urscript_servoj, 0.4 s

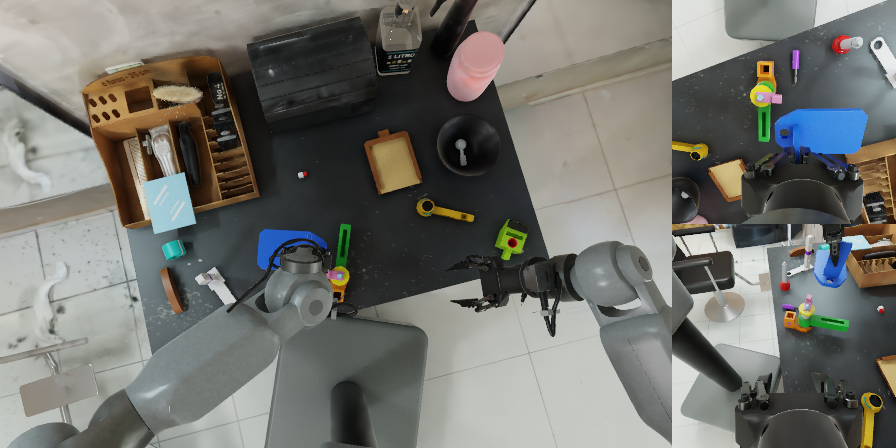R joints 71 42 -103 88 64 -8 -77, 446 -122 193, -16 55 -82, 96 27 -1, 60. L joints 92 58 -68 -108 -8 -29 54, 479 171 184, 27 2 -96, -9 100 0, 8. Camera 421 114 1150, 12 1 -99, 14 -99 1
servoj([1.2442, 0.7281, -1.8008, 1.5428, 1.1193, -0.1468, -1.3488]) # right
rq_move(84) # right
servoj([1.6008, 1.0203, -1.1846, -1.8896, -0.1438, -0.5090, 0.9412]) # left
rq_move(232) # left

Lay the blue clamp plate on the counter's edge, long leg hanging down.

servoj([1.2555, 0.7145, -1.8058, 1.5317, 1.1130, -0.1394, -1.3707]) # right
servoj([1.6531, 1.1059, -1.3442, -1.6228, -0.6142, -0.5466, 1.0802]) # left
rq_move(255) # left
